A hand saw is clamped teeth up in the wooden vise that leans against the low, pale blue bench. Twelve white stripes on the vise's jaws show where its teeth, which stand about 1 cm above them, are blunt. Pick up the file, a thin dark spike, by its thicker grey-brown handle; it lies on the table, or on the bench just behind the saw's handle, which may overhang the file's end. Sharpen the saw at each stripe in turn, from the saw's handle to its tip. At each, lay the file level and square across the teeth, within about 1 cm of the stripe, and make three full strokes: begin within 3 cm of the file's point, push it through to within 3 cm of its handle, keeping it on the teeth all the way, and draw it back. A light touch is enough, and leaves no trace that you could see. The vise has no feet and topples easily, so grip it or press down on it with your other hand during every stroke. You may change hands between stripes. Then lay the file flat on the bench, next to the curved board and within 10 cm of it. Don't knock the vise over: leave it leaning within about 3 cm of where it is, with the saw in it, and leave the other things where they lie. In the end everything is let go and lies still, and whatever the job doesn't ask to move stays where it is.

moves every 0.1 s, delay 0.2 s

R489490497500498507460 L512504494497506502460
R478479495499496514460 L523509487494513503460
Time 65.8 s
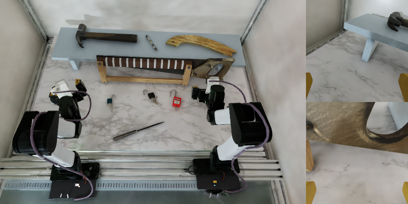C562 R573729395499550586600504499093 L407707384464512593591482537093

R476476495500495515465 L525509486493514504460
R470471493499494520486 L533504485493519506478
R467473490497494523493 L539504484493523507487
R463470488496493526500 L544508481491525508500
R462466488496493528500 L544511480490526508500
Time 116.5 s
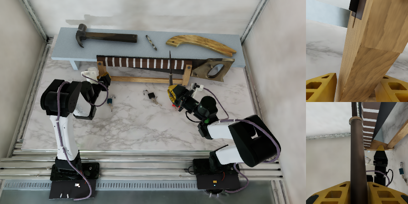C562 R521696371422499563492599492015 L444723412524514596594471480038

R500517527490503497490 L500506500
R498517536490504497490 L500506500
R499518538490504497490 L500506500
R499519540490504498490 L501506500
R501519542491504498490 L501506500
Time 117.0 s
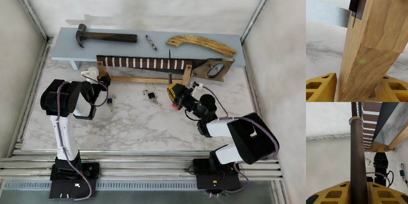C562 R520696376423500564492599491015 L444723412524514596594471480038

R503518542492504498490 L500506500
R503518540493504498490 L500506500
R502517509493501499490 L500506500
R500516479493498499490 L500506500
R500515462493496499490 L500506500
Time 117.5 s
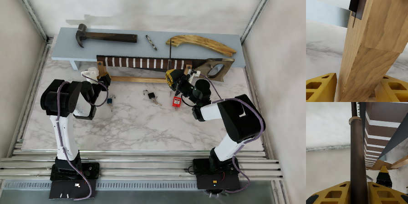C562 R519696394427500569492599491015 L444723412524514596594471480038

R503516452493495499490 L500506500
R503516449492495499490 L500506500
R504517448492495499490 L500506500
R505519448492495499490 L501506500
R507522449492495499490 L501506500
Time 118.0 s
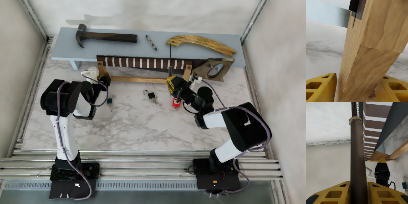C562 R520696382425500566492599491015 L444723412524514596594471480038

R508524452492495499490 L500506500
R505506468499497500490 L500506500
R501487484505498502490 L500506500
R493488494504498502490 L501506500
R488494498 L500506500
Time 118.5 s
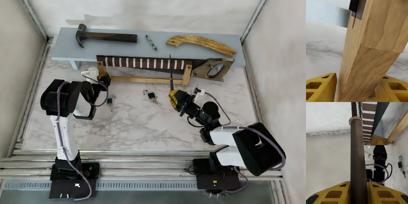C562 R522696367422497562491599493015 L444723412524514596594471480038

R486497500500499500490 L500506500
R488498502 L500506500
R491498503 L501506500
R492502503 L501506500
R493502503499501499490 L500506500
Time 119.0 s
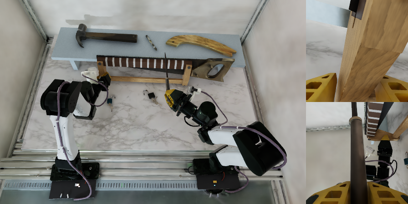C562 R517693366420495560490599494015 L444723412524514596594471480038

R493500503 L500506500
R493499502 L500506500
R495502501 L500506500
L500506500
L500506500
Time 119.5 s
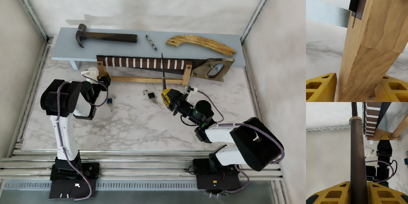C562 R514694366420497560491599493015 L444723412524514596594471480038

L501506500
L501506500
L500506500
L500506500
L500506500
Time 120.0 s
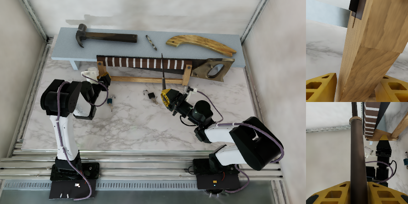C562 R514694366420497560491599492015 L444723412524514596594471480038

L501506500
L500506500
L500506500
L500506500
L500506500
L500506500
L500506500
L501506500
R502512498496500498490 L501506500
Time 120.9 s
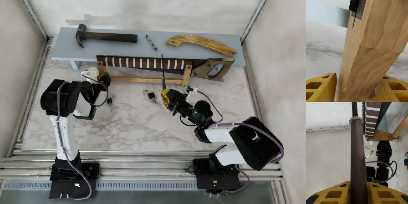C562 R514694366420497560491599493015 L444723412524514596594471480038

R503524496492500496490 L501506500
R504530495489500495490 L500506500
R504536494487500495490 L500506500
R503530508488502495490 L500506500
R502524523489504496490 L500506500
R501518530490505497490 L500506500
R501519537490506497490 L500506500
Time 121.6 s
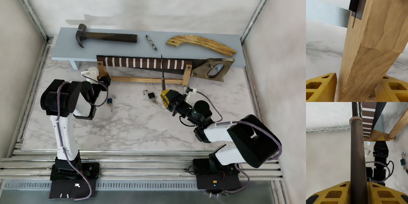C562 R513696368420499560492599492015 L444723412524514596594471480038

R501520539490506497490 L501506500
R501520543490506498490 L500506500
R502519544491506498490 L500506500
R504519544491506498490 L500506500
R504519542492506498490 L501506500
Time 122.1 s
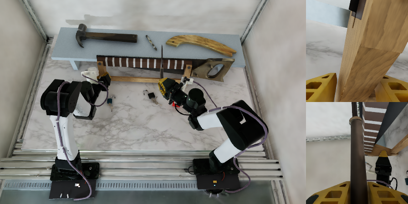C562 R511696383425500566492599492015 L444723412524514596594471480038

R504518513492502498490 L501506500
R504516484492499499490 L500506500
R504515465492496498490 L500506500
R507516454491495498490 L500506500
R506516450491495498490 L500506500
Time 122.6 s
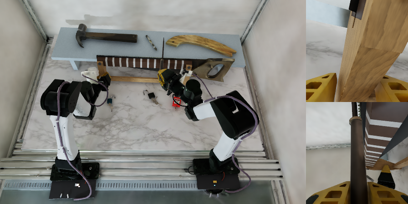C562 R511696392427499569492599493015 L444723412524514596594471480038

R507517450491495499490 L500506500
R509519451491495499490 L500506500
R512521452491495499490 L501506500
R513523453491495498490 L501506500
R508521482490499498490 L500506500
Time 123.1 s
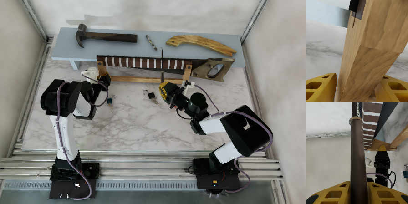C562 R512696374422499563493599492015 L444723412524514596594471480038

R502520511490502497490 L500506500
R499518529490504497490 L500506500
R498518538490505497490 L500506500
R500519541490506497490 L500506500
R500520542490506498490 L500506500
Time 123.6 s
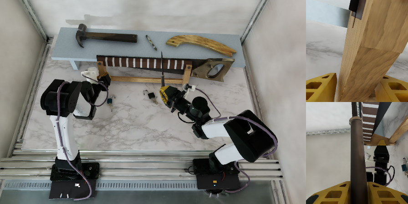C562 R512696373422499562493599492015 L444723412524514596594471480038

R501519544491506498490 L501506500
R503519544491506498490 L501506500
R505519543492506498490 L501506500
R505517513492502499490 L500506500
R504516483492498499490 L500506500
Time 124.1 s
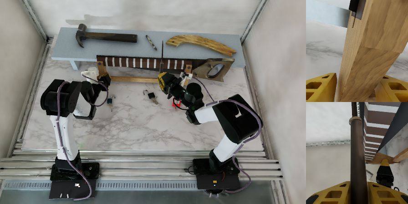C562 R510696391427499568492599492015 L444723412524514596594471480038

R503515465492496499490 L500506500
R506516454491495498490 L500506500
R505516450491494498490 L500506500
R508517450491494499490 L500506500
R510519450491495499490 L500506500
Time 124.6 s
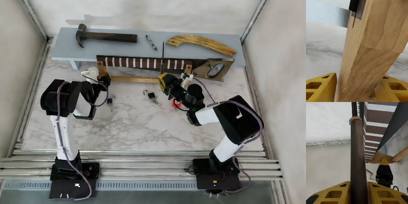C562 R511696386426500567493599492015 L444723412524514596594471480038

R511521451491495499490 L500506500
R511522451491495498490 L501506500
R507521482490498498490 L501506500
R503520511490502497490 L501506500
R500519530490504497490 L500506500
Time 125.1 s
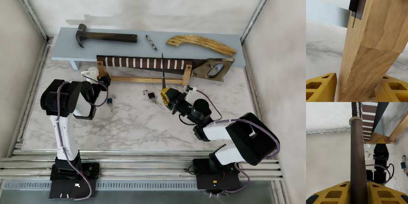C562 R514696368421499561492599492015 L444723412524514596594471480038

R498518539490505497490 L500506500
R500519541490506497490 L500506500
R499520541490505498490 L500506500
R501519543491505498490 L500506500
R503519544492506498490 L500506500
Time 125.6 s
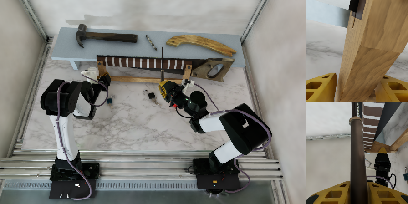C562 R511696380424500565493599492015 L444723412524514596594471480038

R504519542492505499490 L500506500
R503517511492502499490 L500506500
R503516483492498499490 L501506500
R503515464492496498490 L501506500
R506515454491495498490 L501506500
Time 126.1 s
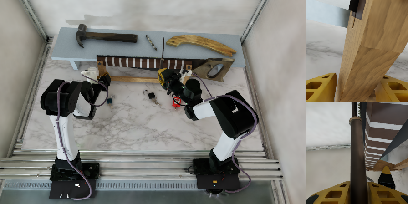C562 R511696394428499569492599493015 L444723412524514596594471480038

R506516450491494498490 L500506500
R508516450491495499490 L500506500
R509519450491494499490 L500506500
R511521451491494499490 L500506500
R512522453491495498490 L500506500
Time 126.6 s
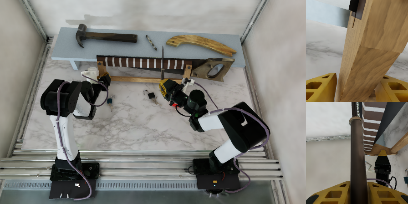C562 R512696378424500565493599492015 L444723412524514596594471480038

R507504468497496501490 L500506500
R502485483503497503490 L500506500
R495487496502499503490 L500506500
R489494499 L501506500
R486498500498499501490 L501506499
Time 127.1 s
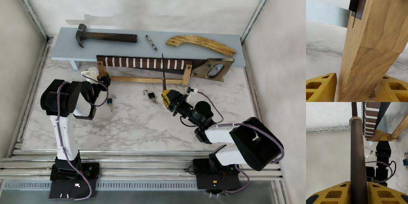C562 R514694366421496561491599494015 L444723412524514596594471480038

R488501503 L501506500
R492502504497501500490 L500506500
R492504504497501500490 L500506500
R493505504497501500490 L500506500
R492505503496501500490 L500506500
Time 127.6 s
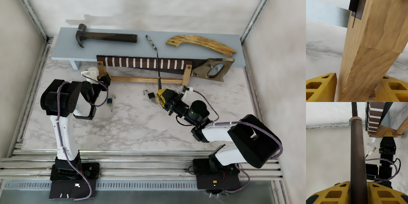C562 R509692366419495559490599495015 L444723412524514596594471480038

R493503503497501500490 L500506500
R496500502 L500506500
R499503502497501500490 L501506500
R501505502497501500490 L501506500
R501505501497501500490 L500506500
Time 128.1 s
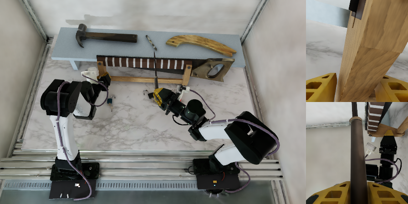C562 R506692366419496559490599494015 L444723412524514596594471480038

R500505501497500500490 L500506500
R501504500 L500506500
R500504500 L501506500
R500504500 L500506500
R500504500 L500506500
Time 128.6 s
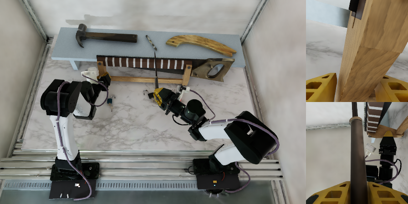C562 R506693367420496560490599493015 L444723412524514596594471480038

R500503500 L500506500
L500506500
L500506500
L500506500
L500506500
L500506500
L501506499
R503512499497501497490 L501506499
R505523498494501495490 L501506500
R506530498491501494490 L500506500
R506534496489501493490 L500506500
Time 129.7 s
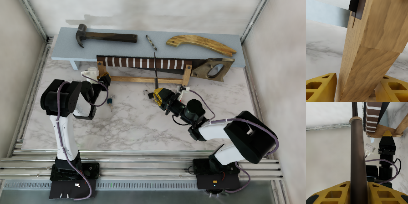C562 R506694367420497560490599492015 L444723412524514596594471480038

R503526510491503495490 L500506500
R500522525492505495490 L500506500
R499520530492505496490 L500506500
R499520536491506496490 L500506500
R499521537491506497490 L500506500
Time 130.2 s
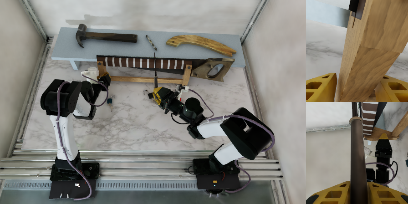C562 R505696371421499561492599491015 L444723412524514596594471480038

R498521542492506497490 L500506500
R499521544492506497490 L500506500
R501521544493506497490 L500506500
R502521542493506497490 L501506499
R502519512494502497490 L501506500
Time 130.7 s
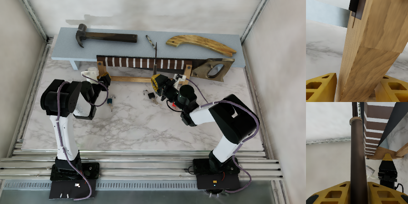C562 R503696388426499568491599491015 L444723412524514596594471480038

R502517482493498497490 L500506500
R502515464493496497490 L500506500
R505516453493495496490 L500506500
R505517449493494496490 L501506499
R507517449493494496490 L500506500
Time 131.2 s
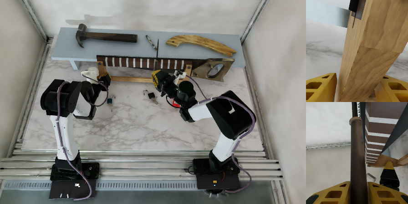C562 R504696390427499569490599491015 L444723412524514596594471480038

R509519450493494496490 L500506500
R510520451493494496490 L500506500
R512522452493494496490 L500506500
R506521481492498496490 L500506499
R501521510492502496490 L500506500
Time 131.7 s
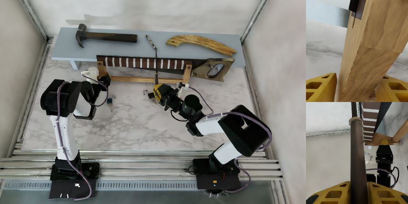C562 R506696371422499562491599490015 L444723412524514596594471480038

R496520529492504496490 L501506500
R495520538492506496490 L501506499
R497520541492506496490 L501506499
R498521542492506497490 L500506500
R499521544493506497490 L500506500
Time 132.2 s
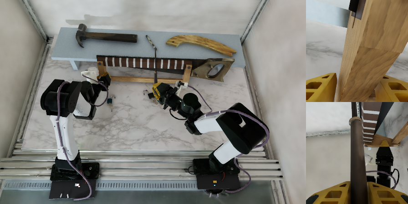C562 R504696376423500564492599491015 L444723412524514596594471480038

R501520544493506497490 L500506500
R502520542494506498490 L500506500
R502518512493502497490 L500506500
R502516482493498497490 L500506500
R502515464493496497490 L500506500
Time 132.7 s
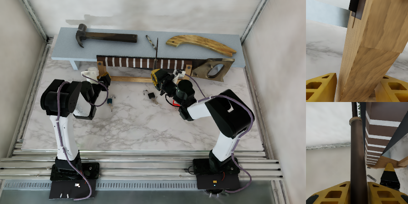C562 R503696394428499570490599492015 L444723412524514596594471480038

R505516453493495497490 L500506500
R505516450493494497490 L500506499
R507517450493494496490 L501506499
R509518450493494496490 L501506499
R510520450493494496490 L500506499
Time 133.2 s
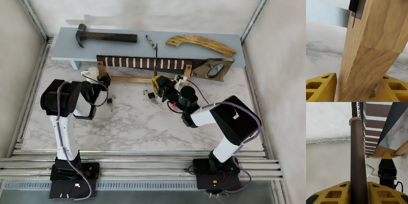C562 R504696382425499566491599491015 L444723412524514596594471480038

R511522451492494496490 L500506500
R506521481492498496490 L500506500
R501521511492502496490 L501506499
R497520529492505496490 L500506500
R496520539492506496490 L500506500
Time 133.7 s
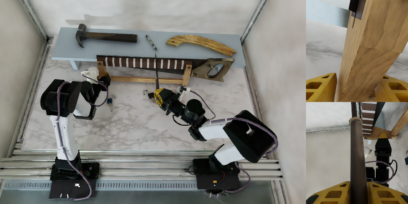C562 R506696368421499561491599490015 L444723412524514596594471480038

R498520541492506496490 L500506500
R498521543492506496490 L501506499
R499521543493506497490 L500506499
R500521543493506497490 L500506500
R501521541494506497490 L500506500
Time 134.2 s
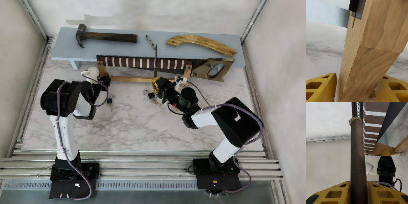C562 R504696384425500566491599491015 L444723412524514596594471480038

R502518512494502497490 L501506499
R502516483494498497490 L501506499
R503515465493496497490 L500506500
R506516454493495497490 L500506500
R505516449493494497490 L500506500
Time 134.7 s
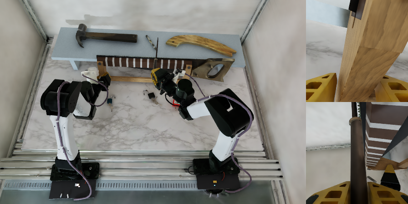C562 R503696393428499570490599492015 L444723412524514596594471480038

R506516449493494497490 L500506500
R509518450493494497490 L500506499
R511520451493494496490 L500506500
R512522452493494496490 L501506499
R507503467498496500490 L501506499
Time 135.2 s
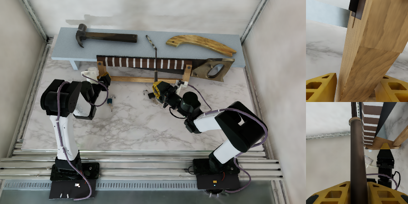C562 R505696375423499564491599490015 L444723412524514596594471480038

R502484484504497503490 L501506499
R493485495503499502490 L500506500
R488488498503499502490 L499506500
R484490500 L500506500
R486493503501501501490 L500506499
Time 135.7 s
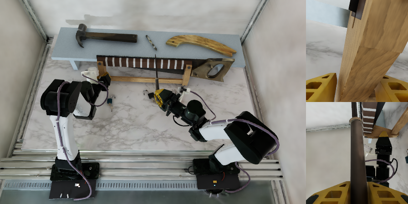C562 R506695366420498560491599490015 L444723412524514596594471480038

R489497504 L501506499
R491495504 L500506499
R492497504 L500506499
R492497504500502500490 L500506500
R492496504 L500506499
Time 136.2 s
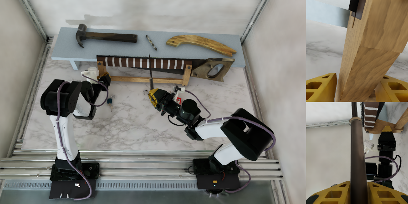C562 R500694366419498558491599490015 L444723412524514596594471480038

R494496503 L501506499
R497499503 L500506500
R499500502 L500506499
R499499502 L500506500
R499499502 L501506499
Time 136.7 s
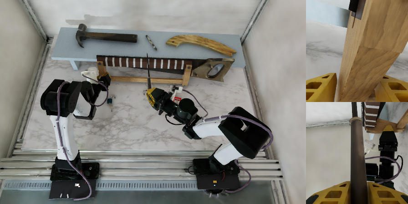C562 R498694366419498558491599490015 L444723412524514596594471480038

R499499502 L501506499
L500506500
L500506500
L500506500
L500506499
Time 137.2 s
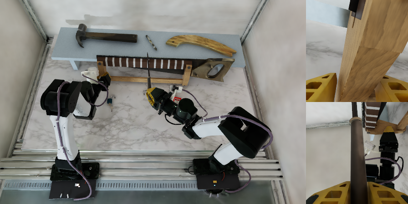C562 R498693367419498559490599491015 L444723412524514596594471480038

L500506499
L500506499
L500506499
R503512498498500497490 L500506500
R506524496495500495490 L501506499
R506531496492500493490 L501506499
R507535495490500493490 L501506499
R504527509492503494490 L500506500
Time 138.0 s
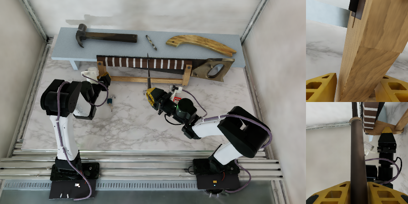C562 R498695367420499560492599490015 L444723412524514596594471480038

R502523524492505495490 L500506500
R500521530493506496490 L500506500
R500521538492507496490 L500506500
R501522540493507497490 L500506500
R501522544492507497490 L500506500
